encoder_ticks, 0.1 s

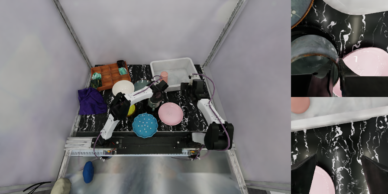R joints 1 71 48 -15 0 0, 352 -303 158, 78 0 -62, 0 -100 0, 83. L joints -52 127 107 -44 -11 -55, 324 -96 76, 41 -20 -89, 5 -97 24, 6. Camera -178 15 971, 51 0 -86, 0 -100 0
2058,2860,2593,1874,2053,2052,83,1458,3498,3263,1543,1920,1424,6

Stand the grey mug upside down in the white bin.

2051,2845,2604,1842,1991,2100,84,1479,3379,3170,1581,1938,1425,0
